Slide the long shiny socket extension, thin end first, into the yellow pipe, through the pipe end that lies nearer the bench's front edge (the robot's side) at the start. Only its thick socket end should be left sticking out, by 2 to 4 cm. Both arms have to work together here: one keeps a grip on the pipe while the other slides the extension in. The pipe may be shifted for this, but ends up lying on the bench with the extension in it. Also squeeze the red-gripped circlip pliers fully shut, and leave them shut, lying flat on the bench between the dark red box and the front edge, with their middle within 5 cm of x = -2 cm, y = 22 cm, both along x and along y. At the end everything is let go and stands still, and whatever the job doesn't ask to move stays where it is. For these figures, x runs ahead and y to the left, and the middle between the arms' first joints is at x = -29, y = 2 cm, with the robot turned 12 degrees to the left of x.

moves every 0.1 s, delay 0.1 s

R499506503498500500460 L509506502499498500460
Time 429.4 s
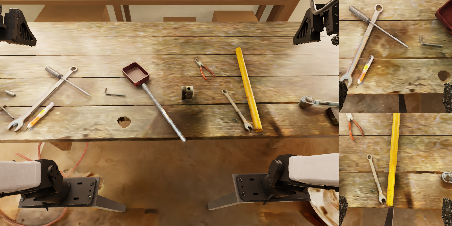C558 R588565339499588548600501501094 L414564336500588548600500500094

R499512506497500500460 L517513505497496500460
R499520509495501500477 L528520508495493500465
R498525512494501500500 L530522510495489500486
R498524513494501499500 L526522511496486500493
R498525515494501499500 L524524512495484500500
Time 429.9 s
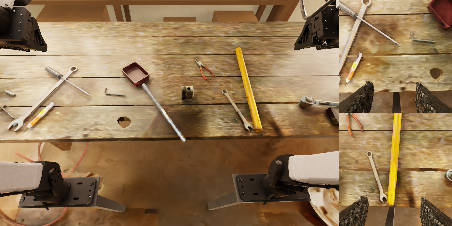C558 R588570341498590543600502501053 L424571337501590543600499500042

R498526516494502499500 L525525513496483500500
R499528516493502499500 L527524513496484500500
R499530516493502499500 L528525513496484500500
R499530516493502499500 L528525513495483499500
R498530515493502499500 L528526512495484499500
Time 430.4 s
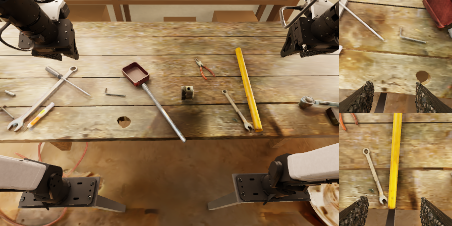C558 R587581346498594534600502501053 L437580342496594535599500511042

R498530515493502499500 L529526512495484500500
R498530514493502498500 L530525511496484500500
R498530514493501498500 L530524511496485500500
R498531513492501498500 L530522512497485499500
R498532513492501499500 L531520514497485499500
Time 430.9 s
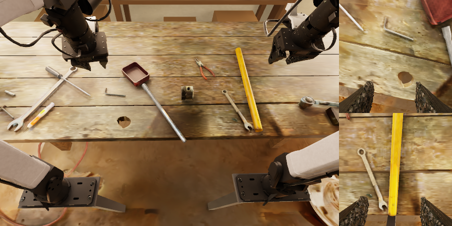C558 R586592352499597525600501500053 L451593345493597525597501524042

R498532512492502499500 L532517515498485498500
R498533511492502499500 L533517515498486498500
R497533510492501499500 L533519513497486498500
R497533509492501499500 L533520512497486498500
R498534508492501499500 L534522511496487497500
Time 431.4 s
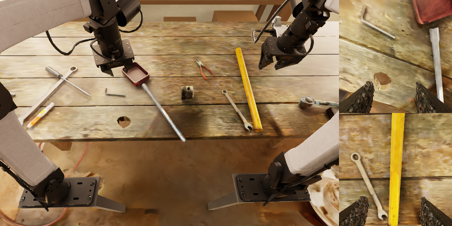C558 R585604357499599517600502498053 L464603350491598518593502537042

R498534507492501499500 L534524509496487496500
R498534506492501498500 L533525508495488496500
R498531504493501498500 L531526506495489496500
R498527502494501498500 L527524505496491496500
R498523499495501499500 L522521503496492497500
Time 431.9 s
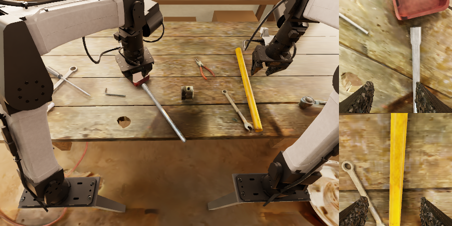C558 R584615361499600510600501498053 L476614355492599512588501548042

R499520498495501499500 L519516502497493497500
R498518497495500499500 L517512502498494497500
R498516497495500499500 L514511501498495498500
R498515496495500499500 L512510500498496499500
R498514495495500499500 L510509500497497499500
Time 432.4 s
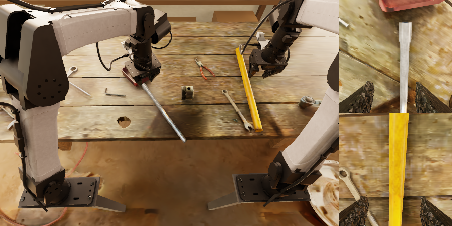C558 R584620363499600509600501497053 L481620356494599510585500553042

R498514494495500499500 L509509499497497499500
R498514493495500499500 L509508499497498499500
R498514493495500499500 L508509499497498499500
R498512493495500499500 L508507498498498499500
R498510494495500499500 L506505498
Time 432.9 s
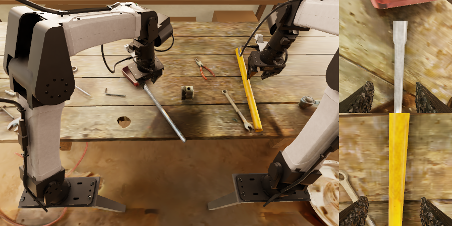C558 R584622363499600508600501497053 L483623357495599509584500554042

R498509493495500499500 L505503497
R498509493495500499500 L503503496497499501500
R498508493495500499500 L503503495497499501500
R498508493495500499500 L503503495497499501500
R499507493496500499500 L502502495497499501500
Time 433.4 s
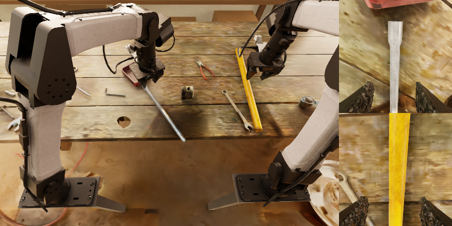C558 R584623363499600507600501497053 L484624358495599510583498555042

R500504495 L500501495497499501500
R501501495 L498500496
R500500497 L497500496
R500500497 L497500497
R500500497 L498500498
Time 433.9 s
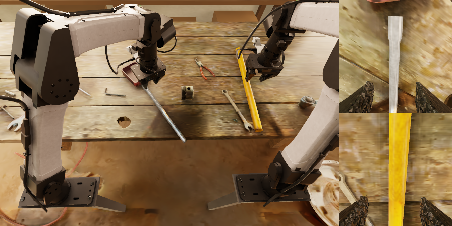C558 R584624363500600505600500497053 L485624357495600508583500556042

R500500498
R500499498
hold
hold
hold
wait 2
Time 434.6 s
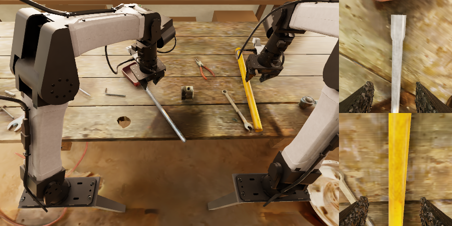C558 R584624362500600505600500497053 L484624356494600507583501556042

hold
hold
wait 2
R502511501 L501512503
R503522500 L502523504500501500500
R504522502 L502523504
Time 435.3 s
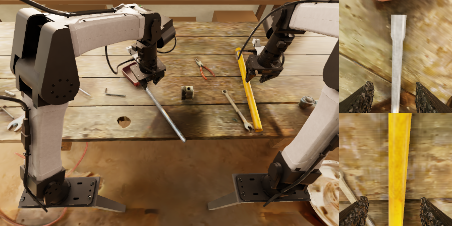C558 R584626361500600503600500497053 L484625356494600507583501556042

R504523507503501500500 L501527503
R504521512504501500500 L500526502
R504522512504501500500 L500526501
R504521511504501500500 L501525501
R503516511504500500500 L500519501
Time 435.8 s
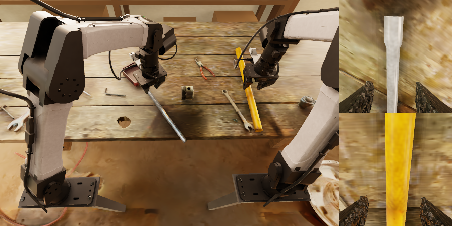C558 R584633359500600501600500497053 L485632357494600507583501556042

R503513511504500500500 L500516501
R503512511504500500500 L499516500
R503514509503501500500 L499517499
R503515508 L498519498
R503515508 L498519498
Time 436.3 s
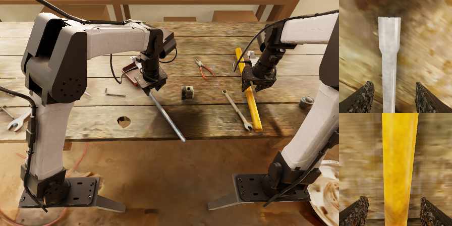C558 R584637360500600502600500497053 L486636358495600507583500556042

R503513508 L498516498
R503509508503500500500 L498513499
R503507508503500500500 L498510499
R503506508 L498509498
R502506507 L498509498
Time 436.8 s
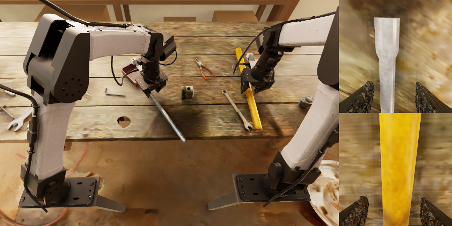C558 R584639360500600502600500497053 L486638358495600508583500556042

R502506507 L497509497
R502505505 L497507498
R502503504 L499504499
R502501502
R502500501
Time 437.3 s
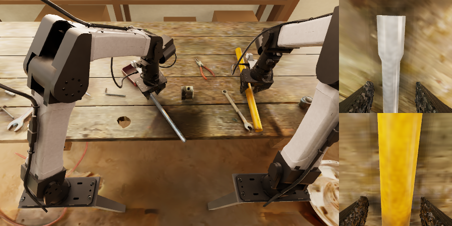C558 R584640361500600504600500497053 L485640357495600507583501555042

hold
hold
hold
hold
R499500499500500500460 L499501499500501500460
R499500500500500500460 L499501499500501500460
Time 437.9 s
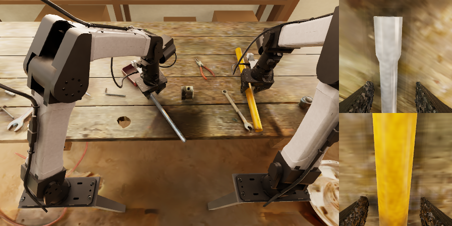C558 R585640362501600504600500496043 L485640357495600507584500555032

R499500500500500500467 L500500500500500500478
R499500500500500500476 L500499501501500500486
R500500500500500500476 L500499501501500500486
R500499500500500500476 L500499501501500500486
R499490500 L500489501
R500480500 L500480501
R500464501 L500463501
R500448501 L499447501
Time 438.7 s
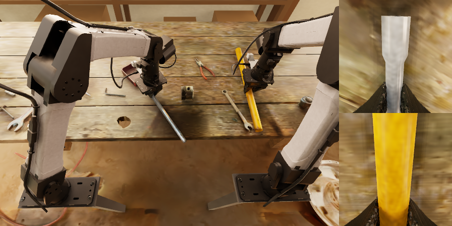C558 R585640361500600504600500496025 L485641357494600507584501555014

R500441502 L501440502
R500440504504500500490 L501440502
R500450505505500500490 L499452499
R500458504506500500490 L497462497
R501463505507500500490 L498467497
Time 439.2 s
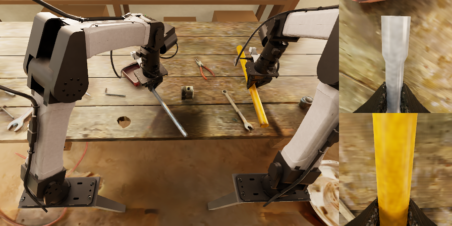C558 R584632360500600498600500496025 L485631358493600506584503555014

R501465507508500499490 L500468499502500498490
R501465509509500499490 L501468501503500497490
R501465510509500499490 L502471502504500497490
R501468510509500499490 L501477501503500497490
R501476509507500499490 L501482500502500497490
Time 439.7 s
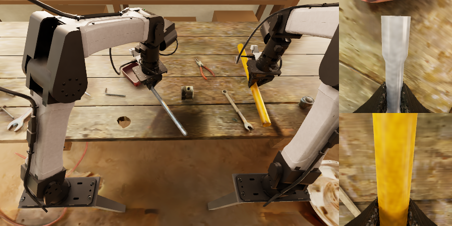C558 R584628360500600499600500496025 L485627357492600505584503555014

R501488505504500500490 L501489501
L502496501
R500505499 L502501500
R500505499 L502503501
R500504500 L502503501
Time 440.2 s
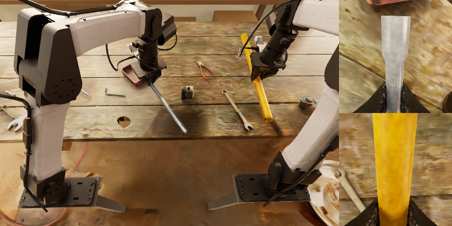C558 R584622362500600505600500496025 L485623357494600507584501554014

R500504500 L502503501
R500504500 L502503501
R500504500 L502503501
R500504500 L502502501
R500504500 L502503501
R500504499 L502502501
R500504499 L501502501
R491502504498502503490 L494499502502497497490
R482500508497505507490 L487495504503494495490
R470497516496509512490 L475489506505490492490
R460492522496513516490 L466482508507487490490
R460491519497511515490 L471480508508488490490
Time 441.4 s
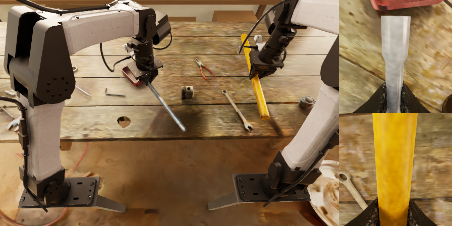C558 R582622365496600503600504492025 L480622358498600508581497558014

R455490516496512517490 L473479509510487489490
R452490514494514519490 L474482509510486488490
R457492513494513518490 L478488507508488489490
R454492515495514519490 L475486509510486489490
R451490515495514520490 L473484512512485488490
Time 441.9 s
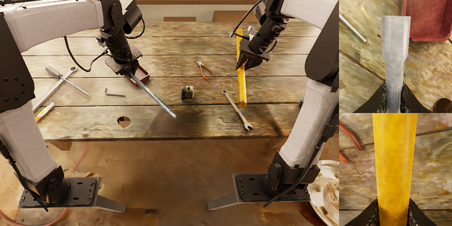C558 R570619373479598504595521479025 L467614360506598517571484569014

R456490514496513518490 L478485510511487489490
R453489517497513520490 L476482513512486489490
R450489519498514521490 L475480515514485488490
R456490520499513519490 L479485513513487489490
R452488524500514520490 L476483514514486489490
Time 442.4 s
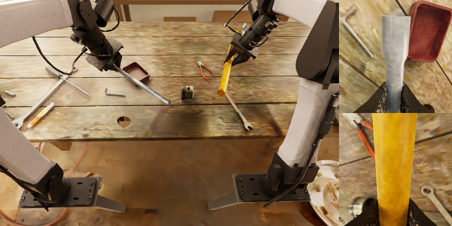C558 R557617377463593505586536463025 L455609362511595529557470576014

R449486528502515521490 L475480517516485489490
R455486528503513519490 L480483516515487489490
R452484530505513521490 L476480518516485490490
R449484531506514522490 L475477520518485489490
R455487528505512520490 L480480519517487490490
